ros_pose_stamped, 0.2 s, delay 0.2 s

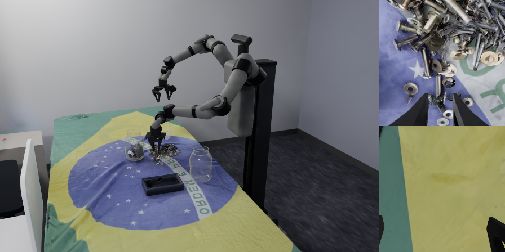R 306 -475 190, 0 -1 -100, 91 42 -1, 89. L 489 10 53, 0 -1 -100, -92 39 0, 20. Camera 918 1697 822, -32 -88 -34, -94 34 0
right_pose: {position: {x: 0.3056, y: -0.4746, z: 0.1903}, orientation: {x: 0.537, y: 0.844, z: -0.005, w: 0.000}}
right_gripper: {position: 0.0893}
left_pose: {position: {x: 0.4893, y: 0.0099, z: 0.0525}, orientation: {x: 0.553, y: -0.833, z: 0.004, w: 0.003}}
left_gripper: {position: 0.0203}

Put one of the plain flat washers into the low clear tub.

right_pose: {position: {x: 0.3054, y: -0.4745, z: 0.1900}, orientation: {x: 0.536, y: 0.844, z: -0.004, w: 0.000}}
left_pose: {position: {x: 0.4954, y: 0.0205, z: 0.0433}, orientation: {x: 0.559, y: -0.829, z: 0.003, w: 0.003}}
left_gripper: {position: 0.0202}
